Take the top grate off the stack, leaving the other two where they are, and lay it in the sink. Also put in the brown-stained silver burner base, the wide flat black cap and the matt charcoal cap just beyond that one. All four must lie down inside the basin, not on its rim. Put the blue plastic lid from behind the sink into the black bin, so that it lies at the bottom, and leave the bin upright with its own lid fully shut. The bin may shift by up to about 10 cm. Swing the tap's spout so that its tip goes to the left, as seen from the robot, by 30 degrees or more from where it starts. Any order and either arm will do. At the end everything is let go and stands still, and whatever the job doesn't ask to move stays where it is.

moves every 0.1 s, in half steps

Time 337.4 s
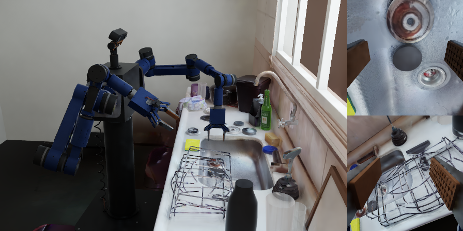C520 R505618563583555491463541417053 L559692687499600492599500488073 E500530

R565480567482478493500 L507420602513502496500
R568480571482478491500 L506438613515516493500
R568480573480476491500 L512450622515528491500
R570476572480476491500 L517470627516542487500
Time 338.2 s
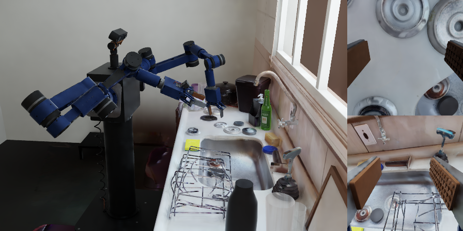C520 R536606594591541508500518402053 L566677741522597513569493428073 E500530

R571476578482476491500 L522496642519564484500
R571478578482476489500 L515502636516556487500
R571478574482478489500 L510506632514544487500
R570480570484482491500 L506512611509526492500
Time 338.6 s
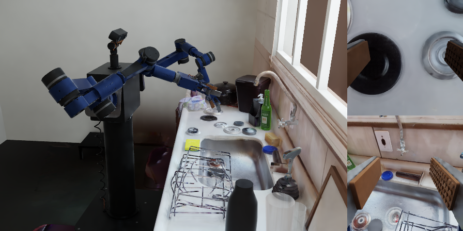C520 R552600610592535518517505402053 L570677768537592512536498407074 E500530

R573482564488488492500 L499514594504514497500
R576486557493496493500 L497512564502506498500
R576488551497500494500 L495510540
R576490547499502494500 L495508515
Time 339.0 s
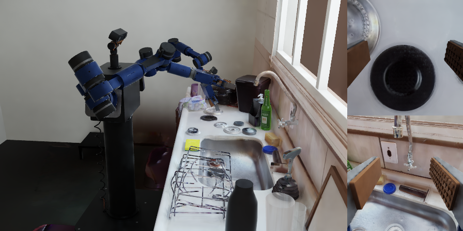C520 R569596621593531519520500402053 L570680780539591512532499405074 E500530

R575490543501506494500 L496504503
R566492539499506494500
R555494535499504496500
R539496523
